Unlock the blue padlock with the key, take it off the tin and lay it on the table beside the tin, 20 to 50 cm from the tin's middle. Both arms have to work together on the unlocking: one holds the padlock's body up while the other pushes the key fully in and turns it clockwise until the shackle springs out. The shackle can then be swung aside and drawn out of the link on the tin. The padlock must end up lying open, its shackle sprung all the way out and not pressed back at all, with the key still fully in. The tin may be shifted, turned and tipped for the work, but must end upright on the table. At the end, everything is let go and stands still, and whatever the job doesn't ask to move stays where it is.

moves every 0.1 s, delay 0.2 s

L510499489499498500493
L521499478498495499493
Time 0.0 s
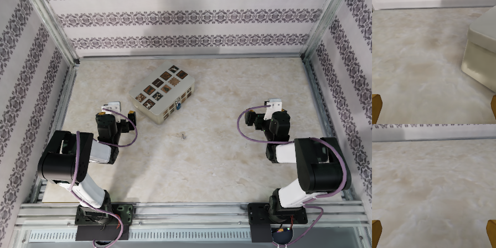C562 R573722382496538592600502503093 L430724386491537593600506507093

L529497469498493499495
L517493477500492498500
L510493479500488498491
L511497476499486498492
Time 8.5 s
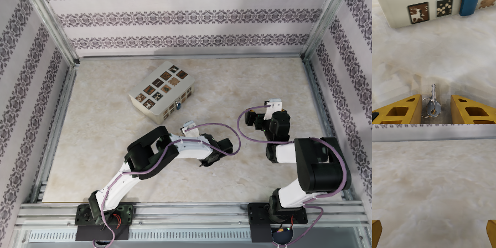C562 R573722382496538592600502503093 L496738366453549573585503552022

L501505497497499499500
L500505497497499499500
L500504498
L500504498
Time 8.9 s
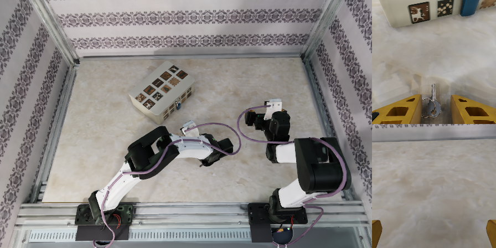C562 R573722382496538592600502503093 L496738366453550573585503553022

L500503498
L500503498
L500503498
L500503498
L500503498
L500503498
L500503498
L500503498
L500503498
L500503498499500499478
L500503498499500499478
L501503499499500499489
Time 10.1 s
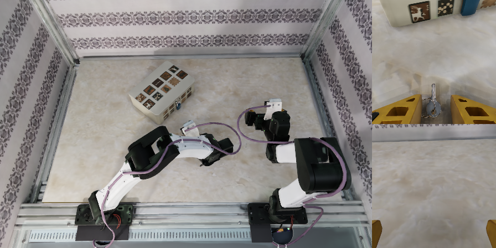C562 R573722382496538592600502503093 L496738366452550572585503553017

L501503499499501499489
L501503499499501499489
L501503499
L501503499
L501503499
L501503499
L501503499
L501503499
L501503499
L501503499
L501503499
L501503499
L501503499
L501503499
L501503499
R485500502500495500491 L500494500499504502490
R469500504501490500491 L499484500499507505490
R459500506501486500495 L498476501499510507490
R452498509502483500491 L495470502500513510490
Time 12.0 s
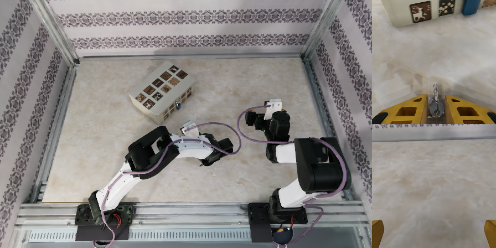C562 R572722382495538592600502504087 L496738366452550572585504553012

R451492512504483500491 L495464504501515511490
R450488514506483500495 L495459507504516512490
R449488514507482500490 L496452512507517512490
R449489514507482500490 L496446516510517512490
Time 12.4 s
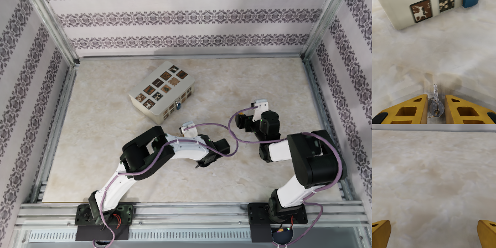C562 R559726382481542589598503519076 L494738363455553572589516544012

R449489514507482500495 L496441519512517511490
R448488513507481500491 L494438520513516511490
R447489512507481500491 L491437521514516512490
R448491511507481501495 L490437521515515512490
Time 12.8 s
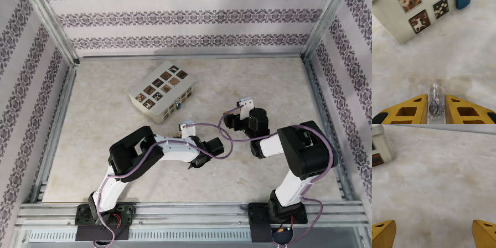C562 R545727385467542585594503535065 L491735363462553576592528527012

R447493511507481501491 L486437521516514512490
R447494510507481501491 L485436521516514512490
R447493510507481501495 L484435521516513512490
R446494509507480501491 L482435521516513511490
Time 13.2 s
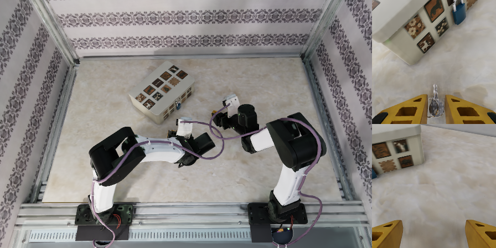C562 R530729388453541578586503550052 L486728365470551581592538510012

R447495508506480501491 L481436520515512510490
R450498507506481501495 L481439518514511509490
R462498504505485501500 L487445516514508506490
R467500502503489500500 L487448514514506505490
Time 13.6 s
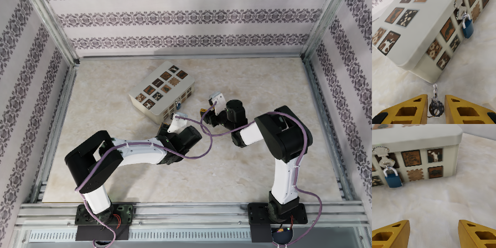C562 R516729391440538570577502564041 L480720368478546586587549496012

R471500501503492500500 L486451513514504504490
R471500503503494500500 L483452512514502503490
R475502502502495500500 L484451511514500501490
R480503503501496500500 L486453510514499500490
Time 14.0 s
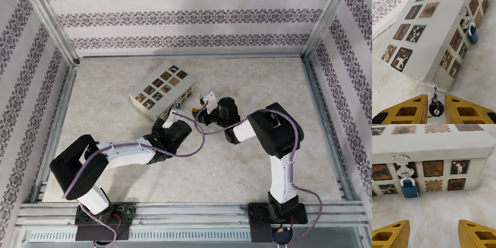C562 R507730392434536565570501571041 L477716370484545588583555487012

R484501504501497500500 L487456509514498499490
R485501504 L486458508514498499490
R485502503 L486458508514497498490
R484503502 L486457508514497498490
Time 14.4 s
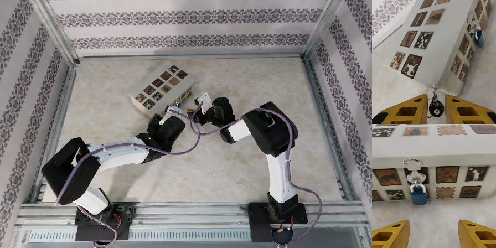C562 R502730393431535564568500573041 L475713371487545589580557483012

R486504503 L487456508514497498490
R489503503 L488459507514496497490
R493503503 L490461506514495497490
R495503503 L491463506514495497490
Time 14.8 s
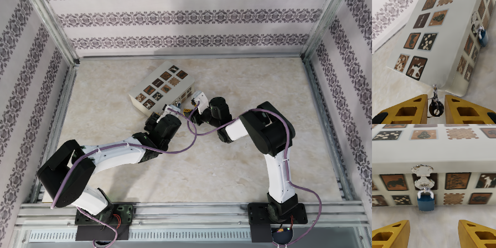C562 R499731392430535562566500575041 L473711372488545589579558481012

R496503503 L491463506514494497490
R496503503 L491463506514494496490
R496503503 L490463506514494496490
R497502503 L490465505514494496490
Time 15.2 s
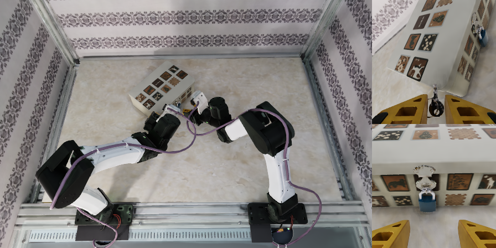C562 R499731392430535562566500575041 L473711372489545589579559480012

R498502502 L490472505512494498490
L492482504508494499490
L493491503505495500490
L495496501502496501490
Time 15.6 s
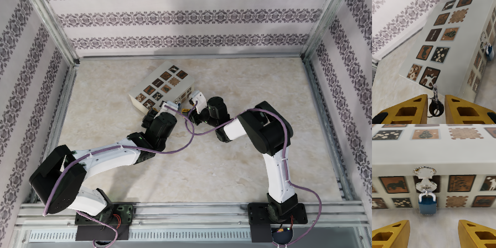C562 R498731393430535562566500575041 L472704373489537592581557487012

L497498501
hold
hold
hold
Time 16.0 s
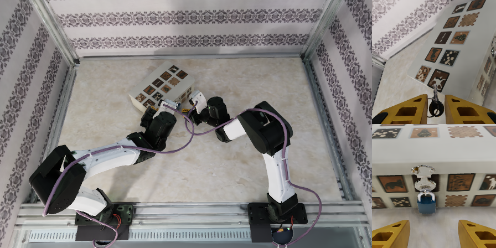C562 R498732393430536562567500574041 L471702374485533593581558492012

hold
R494504502
R490508504
R488510505
R493506503
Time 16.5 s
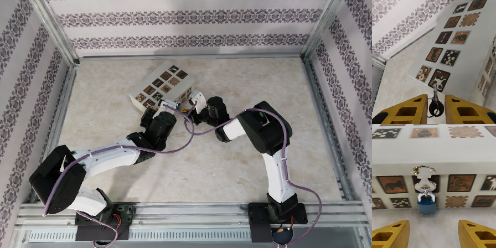C562 R497732394430536562567500575041 L471702374485533593581558492012

R495503503
R495500504
R494501505
R493502504
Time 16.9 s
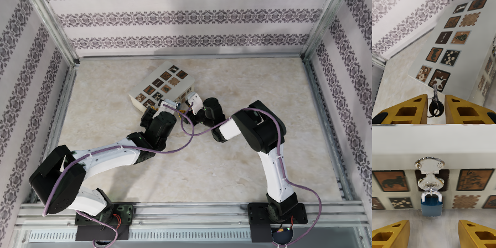C562 R494736394430537562566500575041 L471701374485533593581558492012

R494502504 L501502499
R494501505 L501502499
R496499504
R498497503
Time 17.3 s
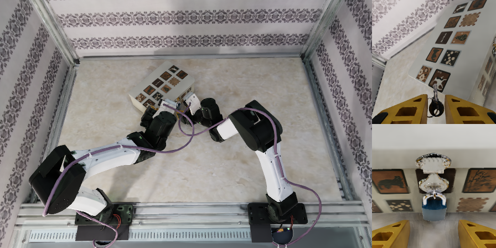C562 R492738395431537561566499575041 L471701374485534593581558492012

R499496502
R500496502
R500496502
R500496501
R500495501
R499495501
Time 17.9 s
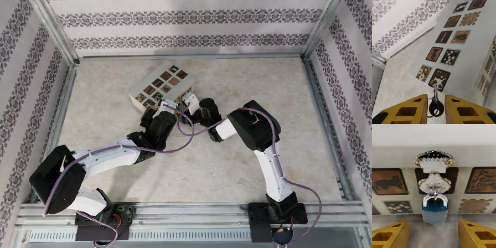C562 R491739396431538562566500575041 L471702374485534593581558492012

R499496501
R500497501
hold
hold
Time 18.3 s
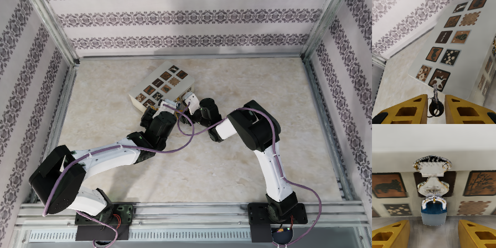C562 R491738396431536562567500575041 L471702374485534593581558492012

hold
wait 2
R498501501500499499495
R496502503500499499495
R496501503
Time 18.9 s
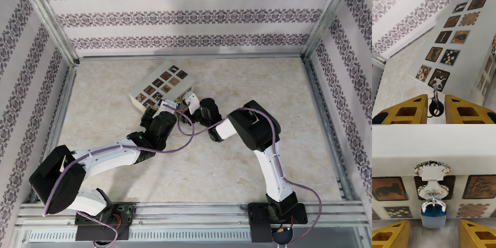C562 R491737396430535562567500575040 L471702374485534593581558492012

R494502504
R493502504
R494503503
R497505501
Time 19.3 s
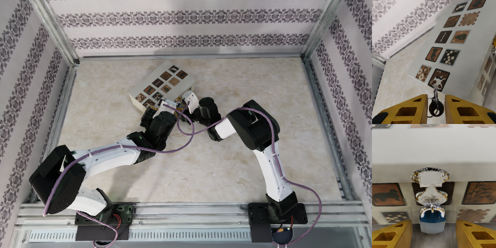C562 R490737398430534563567499575037 L471702374485534593581558492012

R499506499
R499506500
R500506500
R500506500
R500505499
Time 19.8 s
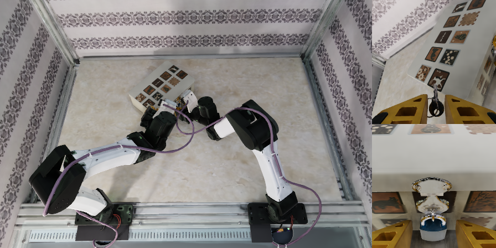C562 R489736398430533563566499575037 L471702374485534593581558492012

R500505499
R500504499
R500503499
hold
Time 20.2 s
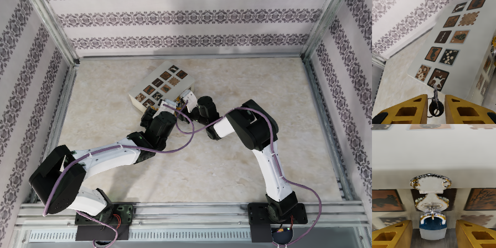C562 R489737398430535562566500575037 L471702374485534593581558492012

hold
hold
hold
R500499500501500500463
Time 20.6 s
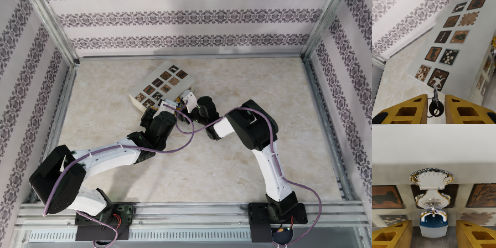C562 R489738398430536562566500575037 L471702374485534593581558492012

R500499500501500500463
R500499500501500500478
R500499500501500500478
R500499500501500501478
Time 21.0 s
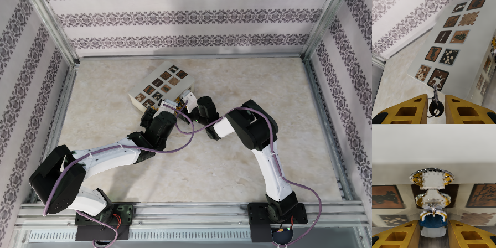C562 R489738398430536562566500575023 L471702374485534593581558492012

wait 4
R502497500494501501490 L500501501500502501490
R503495499487502500490 L501501501500505503490
R505493499481503502490 L501502501500507505490
R506491498476503503490 L500502501500508506490
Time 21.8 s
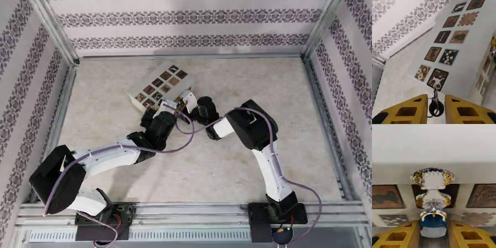C562 R489738398430536562566500575023 L471702374486534593581558491012

R507489497475503506490 L499503501500508507490
R505486496475502509490 L499502501501509507490
R505483497473503511490 L500500501502510507490
R504479497472503512490 L500500501502510506490
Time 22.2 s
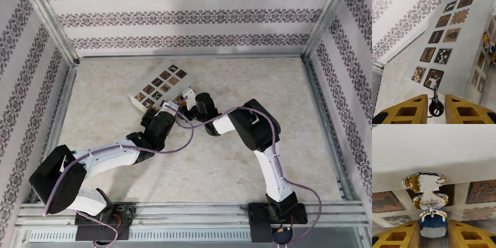C562 R488738398431544558568513572023 L472704374490536593577562484012

R503476497471504511490 L500497502502510506490
R502474496471505512490 L501496503503510505490
R500471496470505512490 L501495503503510505490
R498468496471505512490 L502496503503510505490
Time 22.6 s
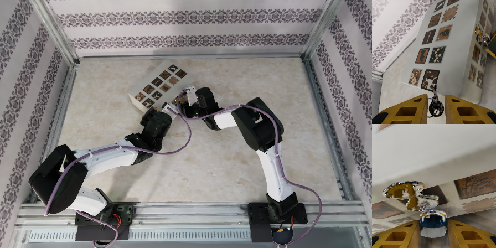C562 R488737397429550549569535564023 L472706374495537593570568477012

R497465496471505512490 L502496504503510505490
R497463495471505512490 L502497504503510505490
R497461495471505513490 L502498504503510505490
R497460495472505513490 L503500504502510506490
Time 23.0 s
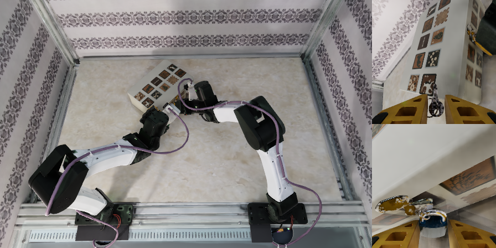C562 R487735396428557538569557544023 L472707376501537593563572470012

R495457497473506513490 L504500505502510506490
R495456498473506513490 L504502506502511506490
R495457499473506513490 L505504508502511507490
R496461498472506513490 L505505508502511507490
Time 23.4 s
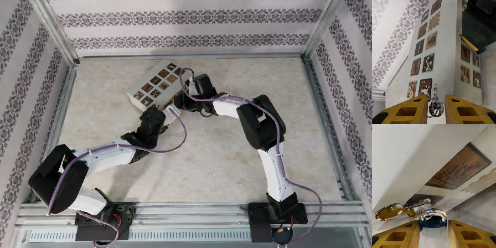C562 R485731396426561530567570525023 L473707377506538592557575466012

R497466497471507512490 L506505509502511507490
R498472496470507511490 L507502510502511506490
R498478495471506510490 L507500511502509505490
R499482494473505509490 L508497512503508503490
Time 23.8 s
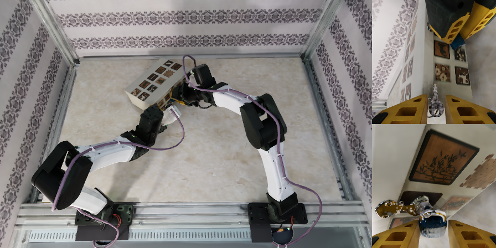C562 R483721397422559523560580500023 L473711379512540591547578459012

R500484494476504508490 L509492514504507502490
R500484495481503507490 L509489513505506500490
R500481497481503507490 L507487511506504499490
R500480498481504507490 L506487508506503499490
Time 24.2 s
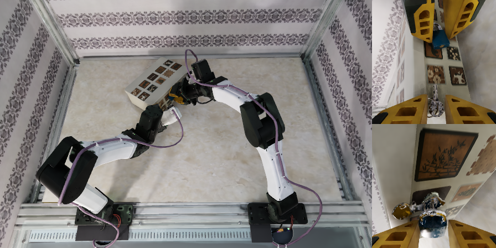C562 R482719397421559516556581483023 L474714381514543589541579455012

R500479498479504508490 L505488507505503498490
R502482497483503507490 L504488506505502498490
R503485496487501505490 L504488506505502498490
R504487496491500504490 L503489506504501498490
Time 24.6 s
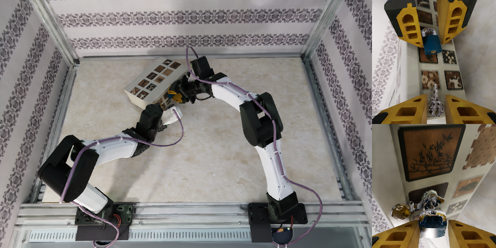C562 R480716398419557513552580470023 L475714382516543589540580455012

R504487496493500504490 L502492504503501499490
R504487497494499504490 L501496502
R504487497494499504490
R503488498496499503490
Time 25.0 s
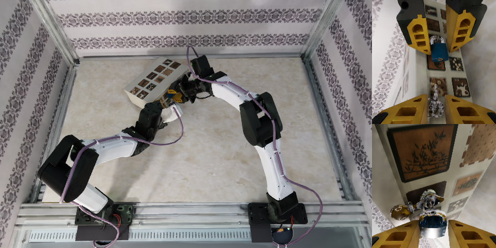C562 R480716397418557511550579464023 L476710383518539591541581458012

R502490498498499502490 L499502499
R500493497 L499502499
R499494497 L499502499
R498494499 L499502499
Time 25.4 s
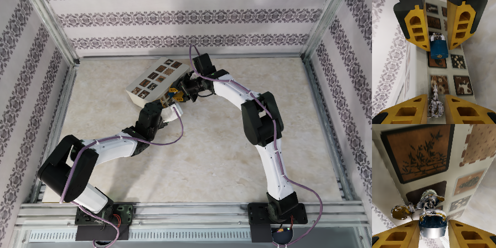C562 R482714397417556508549578461023 L476710383518538591541581458012

R498494500 L499502499
R498495500 L499502499
R499496500
R499496500 L499502499
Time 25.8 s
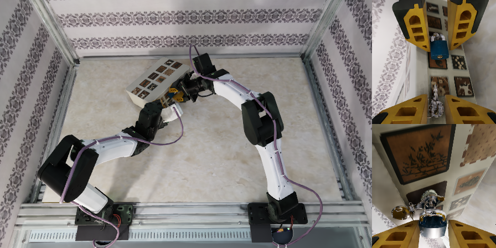C562 R482714397417556507549578460023 L476710383518538591541581458012

R500496501 L499502499
R500496501 L499502499
R500496501 L499502499
R500496501 L500502499
R500496501
R500496501
R500496501
R500497501
R500497501
R499497500 L502503503500500499490
R499497500 L504505506501500498490
R500497501 L506506509502501497490
R500497501 L507501510504501495490
R500497501 L508494511505501494490
R500497501 L508492511506501493490
